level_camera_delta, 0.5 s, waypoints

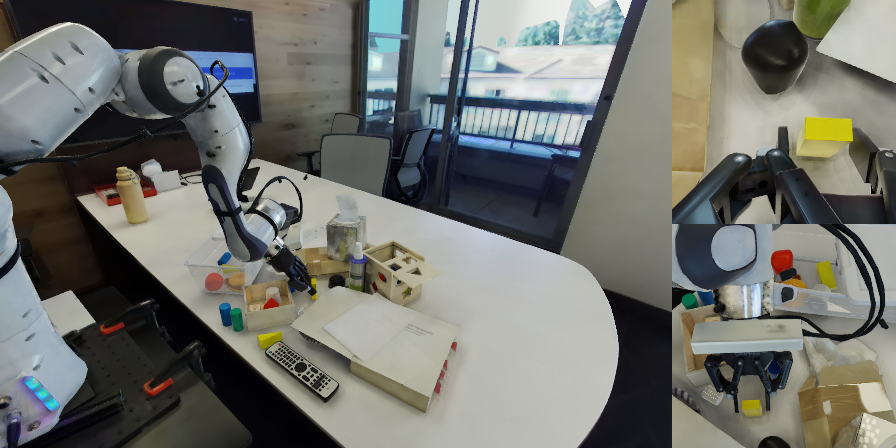R -77 609 831, 65 76 4, 8 -2 -100, 48. Camera 647, 0 43 90, 100 1 0

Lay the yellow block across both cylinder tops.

R502500499502503501499
